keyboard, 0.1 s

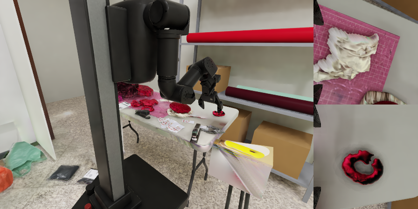R 359 421 956, 29 89 35, 77 0 -64, 92. L 106 337 1311, 27 96 -11, -36 0 -93, 92. Camera 468, 0 36 93, 100 0 0

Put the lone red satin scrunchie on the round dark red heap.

R> d15 w10 e1 j1
